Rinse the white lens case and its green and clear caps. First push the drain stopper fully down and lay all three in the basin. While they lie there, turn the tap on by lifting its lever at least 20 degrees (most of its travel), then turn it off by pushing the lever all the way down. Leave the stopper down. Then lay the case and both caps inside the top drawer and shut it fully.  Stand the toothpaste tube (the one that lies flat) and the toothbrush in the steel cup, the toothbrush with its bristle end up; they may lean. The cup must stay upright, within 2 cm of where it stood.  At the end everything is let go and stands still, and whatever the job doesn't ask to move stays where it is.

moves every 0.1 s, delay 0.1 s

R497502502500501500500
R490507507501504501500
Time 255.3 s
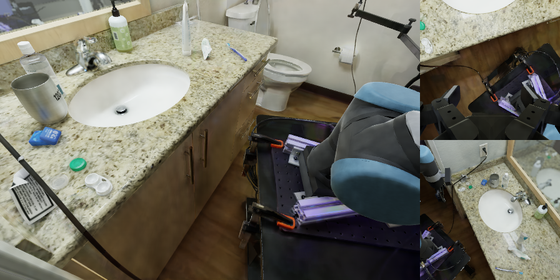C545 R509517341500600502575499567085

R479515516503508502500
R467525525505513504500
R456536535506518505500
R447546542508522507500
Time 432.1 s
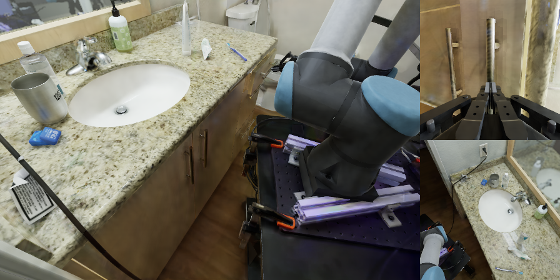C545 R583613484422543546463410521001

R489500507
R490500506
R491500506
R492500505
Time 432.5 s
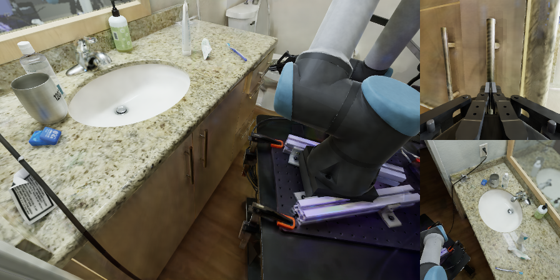C545 R581613486422543546463410521001

R492500505
R493500505
R494500504
R494500504
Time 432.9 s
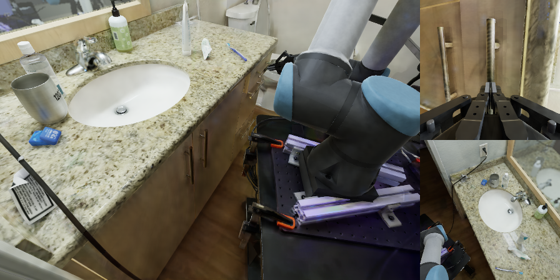C545 R579613487422543546463410521001

R495500504
R495500503
R495500503
R496500503
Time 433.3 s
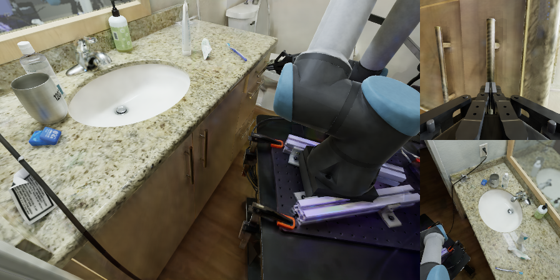C545 R578613487422543546463410521001

R496500503
R495500503
R495500503
R495500503
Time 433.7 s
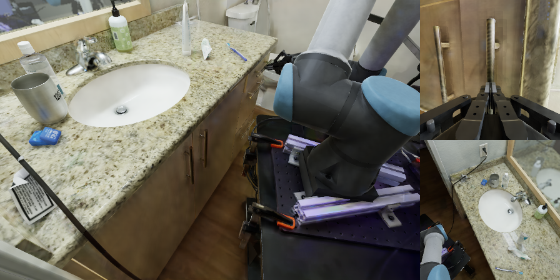C545 R577613488422543546463410521001

R495500503
R496500503
R497500503
R497500502
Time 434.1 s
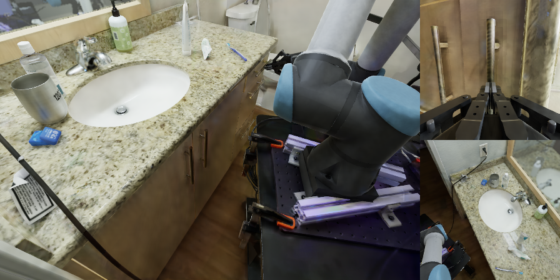C545 R576613488422543546463410521001

R498500502
R499500501
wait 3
R499500501
R498500501
R498500502
R498500502
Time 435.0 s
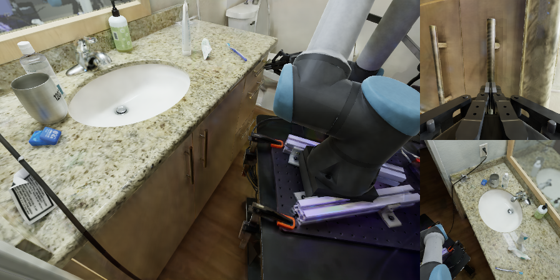C545 R575613489422543546463409521001

R498500501
hold
hold
hold
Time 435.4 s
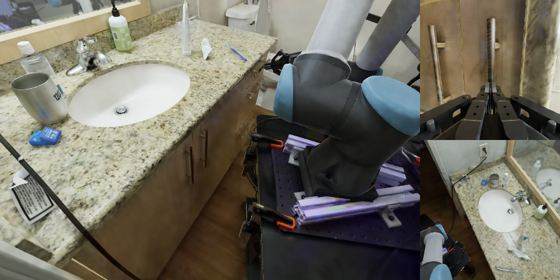C545 R575613489422542546463409522001

hold
hold
R503498498500500500540
R506497497500500500540
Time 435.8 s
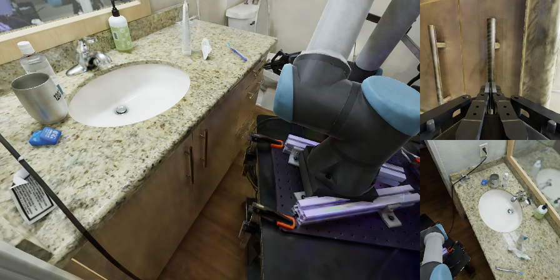C545 R575613489422542546463409521001

R508495495500500500540
R510494495500500500540
R510493494500500500540
R510493495500500500534
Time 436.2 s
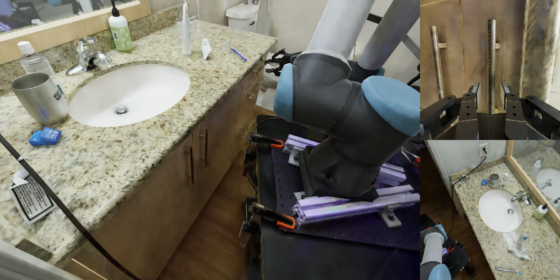C545 R576613488422542546463409522035

R510493495500500500523
R509494495500500500523
R508494496500500500510
R508495496
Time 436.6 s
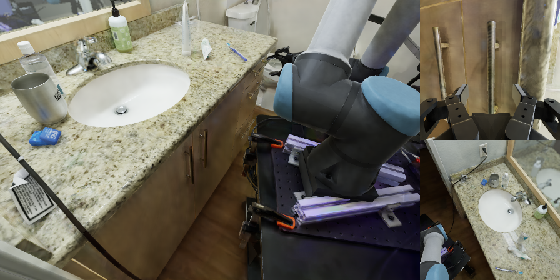C545 R578612487422542545464409522063

R507495496
R507495497
R506495497
R506495497
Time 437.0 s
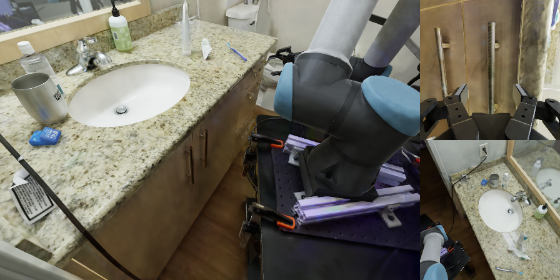C545 R579611486422542545464409522063

R505496497
R505496497
R505496497
R505496498
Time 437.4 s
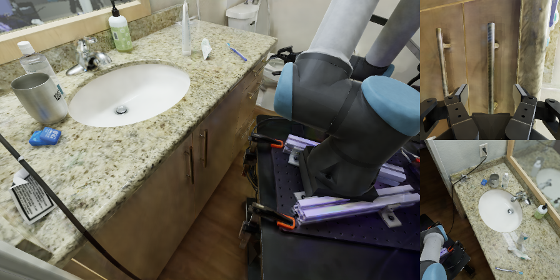C545 R580611486422542545464409522063

R505496498
R505496498
R505496498
R505496497
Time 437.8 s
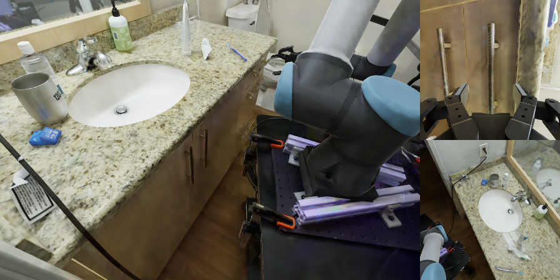C545 R581610486422542545464409522063

R505496497
R504496498
R503497498
R502497499
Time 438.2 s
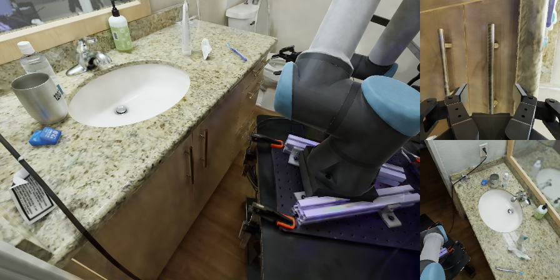C545 R582610485422542545464409522063

R502498499
R502498499
R501498500
hold
hold
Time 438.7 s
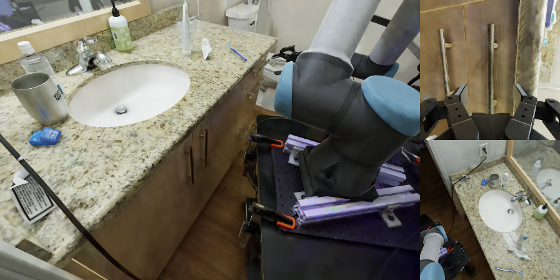C545 R582609485422542545464409522063

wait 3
R500496501
R500483506499499499500
R499463511498498499500
R497441515496497498500
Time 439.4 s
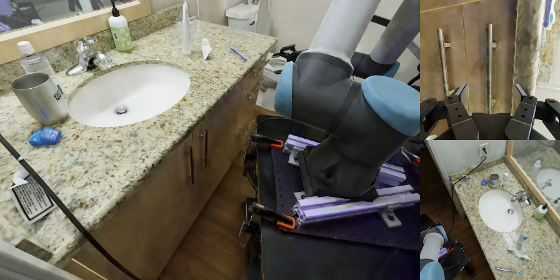C545 R582608485422543545463410522063

R494420516495496497500
R490406514495495496500
R486401510495495496500
R485407505496495496500
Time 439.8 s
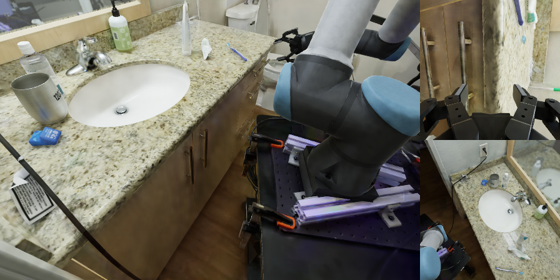C545 R581591489421546541461411524063

R486425501497496497500
R490449500498498498500
R493469500
R496484500
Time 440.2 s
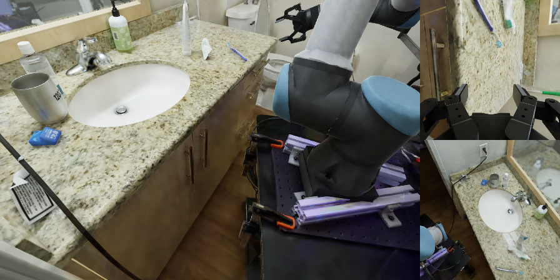C545 R578573489421549537458413525063

R498492501
R499496501
R499497501
R499498501
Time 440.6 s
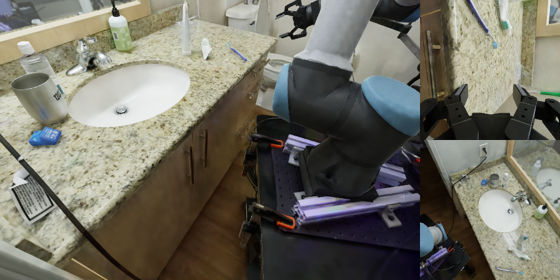C545 R578570489422550537457413526063

hold
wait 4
R498502501499499499500
R492505505496496497500
R481510510492493494500
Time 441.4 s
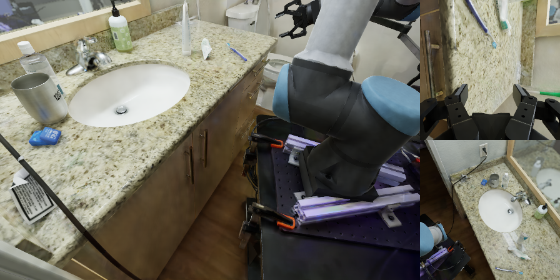C545 R577569490422550537457413526063

R467516516488488491500
R453521521484484486500
R439525523480480482500
R426526523478477477500
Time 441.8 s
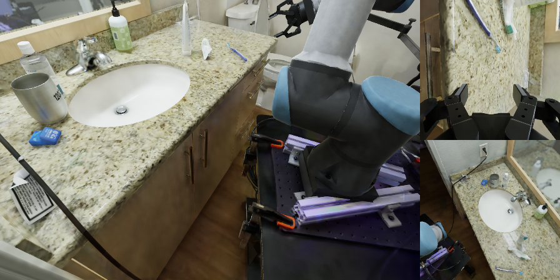C545 R570572493423558525448419529063

R415526520477474472500
R406523515478471468500
R399519508479470465500
R396514501482469463500
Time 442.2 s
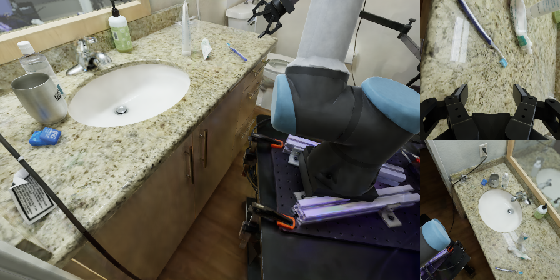C545 R551578499435576498427439529063

R396508494485469462500
R399503488488470463500
R405498484492471464500
R414495481495474467500
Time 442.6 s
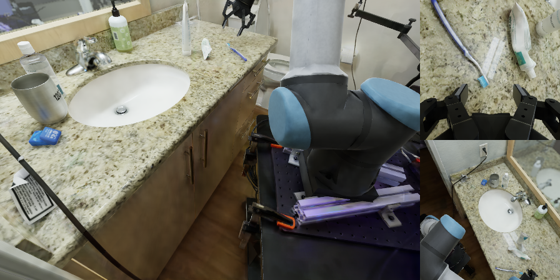C545 R526579498465590473406468513063

R425493480497477471500
R439493481498481476500
R456495485499486483500
R472498490499491489500
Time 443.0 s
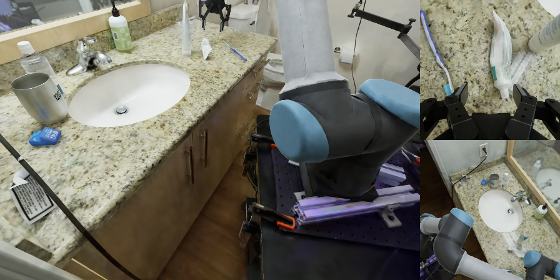C545 R507577494495594466400492494063

R484501494500495494500
R492503497500497497500
R496504498
R498504499
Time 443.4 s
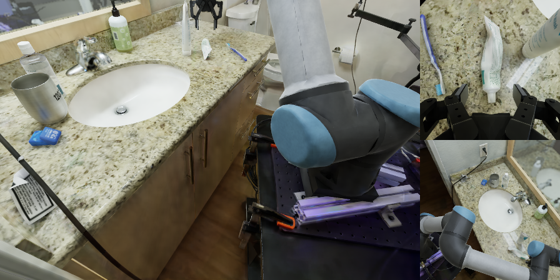C545 R502576492503594466401499488063

R499504499
R500504500
R500503500
R501502500
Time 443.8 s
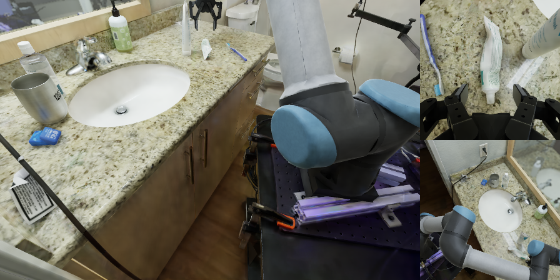C545 R502577492504594466401500488063

hold
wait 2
R501504499496500499500
R501508499492501499500
R501513497487501498500
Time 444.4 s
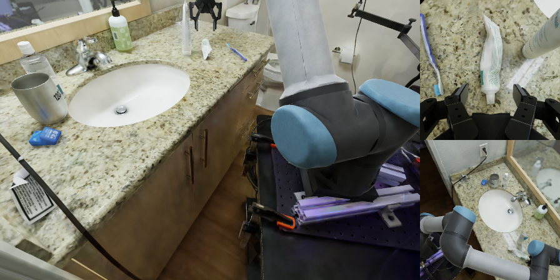C545 R502577492504594465401500488063

R501517496483501498500
R501516496484501498500
R501517495488501499500
R501517494493501499500
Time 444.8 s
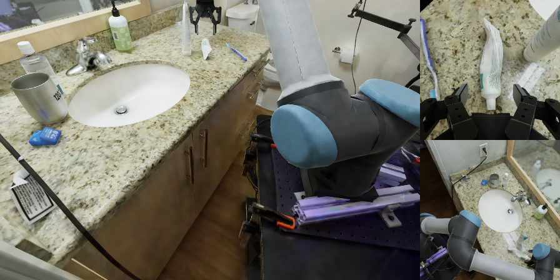C545 R502581491506589455401500488063

R501515494496501500500
R501515493
R501515492
R501514492
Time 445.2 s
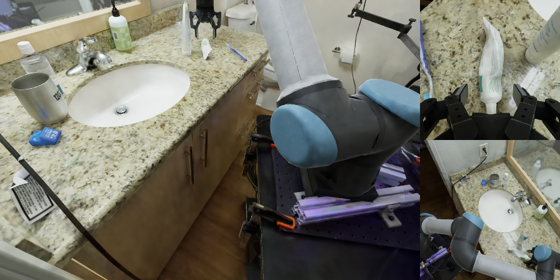C545 R502585490506587450401500489063

R501511493
R501507494
R501505495
R500502496
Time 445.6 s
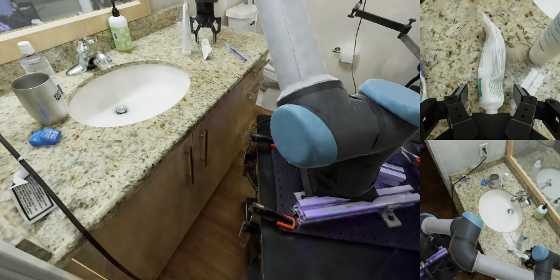C545 R502589488506586450401500489063

R500500497
R500499498
R500497499
R500496499
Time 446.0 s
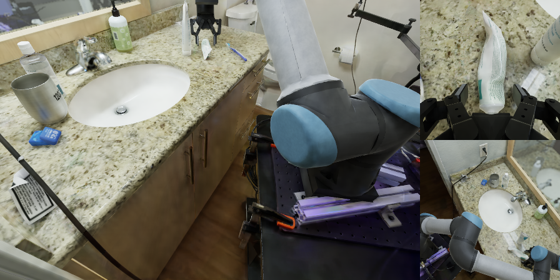C545 R503591487506586450401500489063

R500496499
R499496499
R499497500
R500498500500500500460
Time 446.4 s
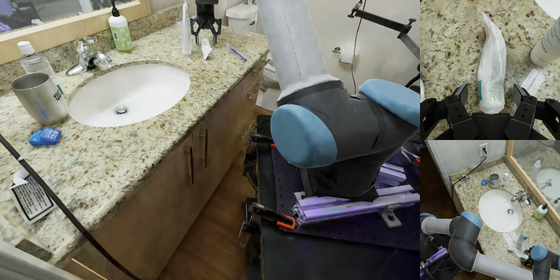C545 R502590487505586450401500489063

R500499500500500500460
R500500500500500500460
hold
R500500500500500500471
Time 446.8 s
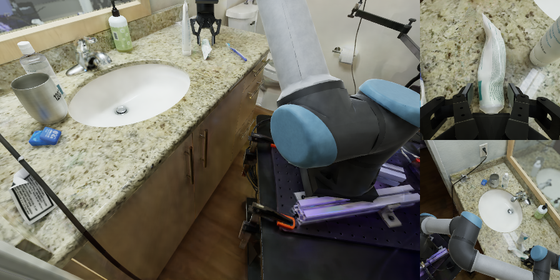C545 R502589487505586450401500489042

R500500500500500500485
R500501500500500500491
R500501500500500500491
R500501500500500500491
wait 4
R500495500
R500489500
R500483500
R500477500
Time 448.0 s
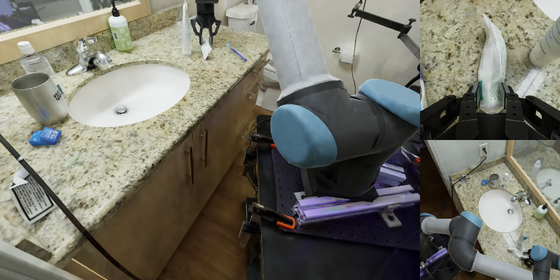C545 R502589487505586450401500489029

R500479501
R500483501
R500488501
R500492501
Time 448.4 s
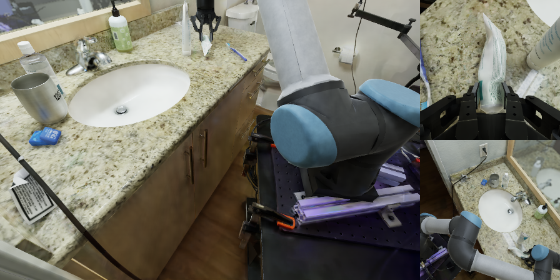C545 R503585487505586450401500489029

R500494501
R500495501
R500497501
hold
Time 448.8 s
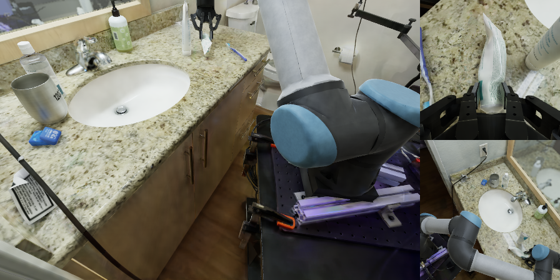C545 R502584487505586450401500489029

hold
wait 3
R499493498
R498472491502498502490
R497442479503496504490
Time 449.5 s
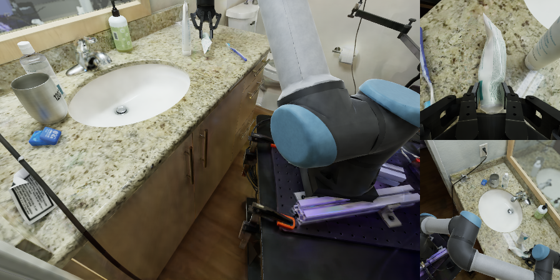C545 R502583487505587450401500489029

R497408462506494506490
R498379443507492509490
R498399450506494507490
R501387435507492509490
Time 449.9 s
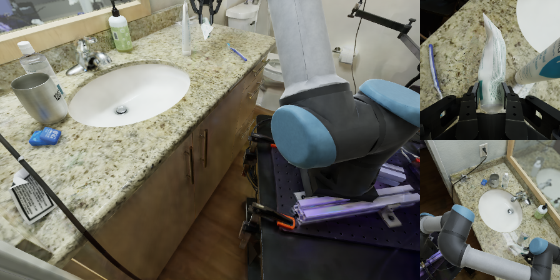C545 R502563480503589454401496485029

R504381421508491510490
R504406433507493508490
R507401420508492509490
R509404412508492509490
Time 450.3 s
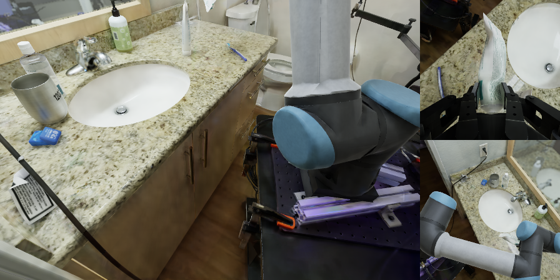C545 R503536464499592461403490478029

R508426429506493507490
R509430425506493507490
R510441431505493506490
R508454441504494505490
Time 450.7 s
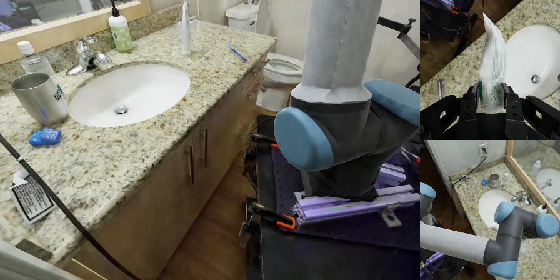C545 R505515446495594466405485472029

R506469457503496504490
R503483473501497502490
R502493485
R500498492
